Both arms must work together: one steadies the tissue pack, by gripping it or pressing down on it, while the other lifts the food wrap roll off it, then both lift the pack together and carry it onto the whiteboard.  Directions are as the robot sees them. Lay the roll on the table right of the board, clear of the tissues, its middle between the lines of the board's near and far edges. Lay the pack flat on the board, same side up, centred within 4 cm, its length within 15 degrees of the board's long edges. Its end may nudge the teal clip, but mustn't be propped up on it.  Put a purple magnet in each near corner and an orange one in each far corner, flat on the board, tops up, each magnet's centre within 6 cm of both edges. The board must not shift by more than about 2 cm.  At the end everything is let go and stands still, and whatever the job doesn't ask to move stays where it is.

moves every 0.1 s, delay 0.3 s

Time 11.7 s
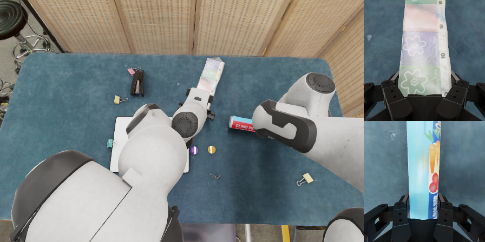C569 R583699318500600499482499402041e564561232 L517704342519583552594499466069e474577244

R501507501
R501506501501499500490
R501504500
hold
hold
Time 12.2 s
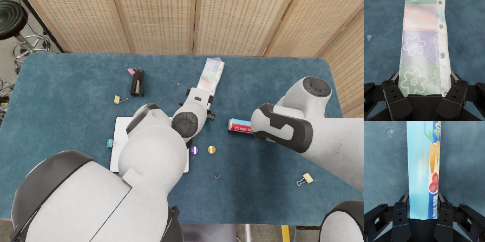C569 R583703317500600499485499401041e564563233 L517704342519583552594499466068e474577244

hold
hold
R501499500500500500540
R500499500500500500540
R500498500500500500540
R500497499500500500536
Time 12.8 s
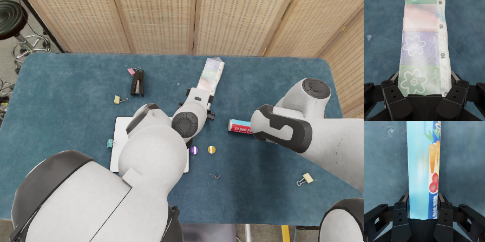C569 R583704318500600500485500401041e564563234 L517704342519583552594499466069e474577244

R500481499499499500527
R500464499499498500517
R497456501499491500508
R494462503500486501500
R485483512500484501500
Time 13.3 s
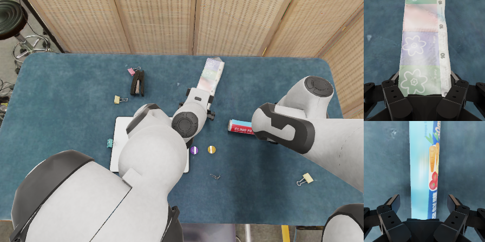C569 R583701318500600500486500401077e564562232 L517704342519583552594499466068e474577244

R479494521500483500500
R482500518499489500500
R483502518499490500500
R482502520499487500500
R477503522500488500500
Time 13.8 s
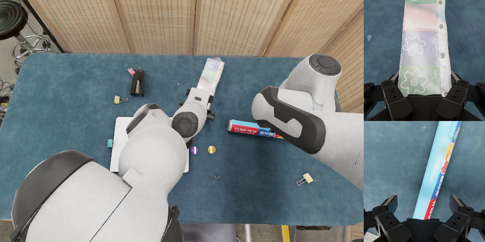C569 R578685322500600501511501401085e562556226 L517704342519583552594500466069e474577244

R476505522499488500500
R479503522500486500500
R481502522500488500500
R478503522499488500500
R478504523499487500500
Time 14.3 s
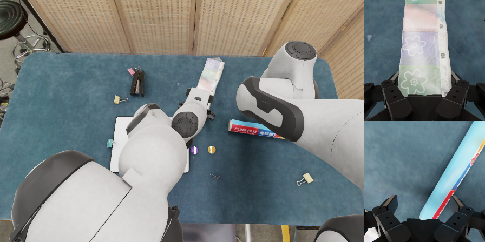C569 R566686333500600500535500406085e560561232 L517704342519583552594500466069e474577244

R479503523499488500500
R479504522500488500500
R478503522500486500500
R478503522500488500500
R478504522499488499500
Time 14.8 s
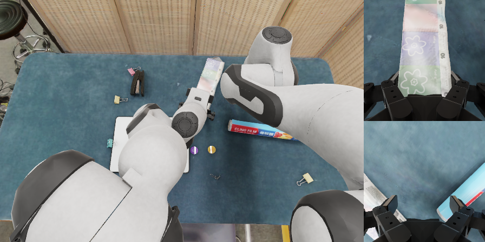C569 R554687345500600500556500417085e558568240 L517704342519583552594500466069e474577244

R478503523499486500500
R479503522499488500500
R478503522499488500500
R477504523500486499500
R478503522500488500500
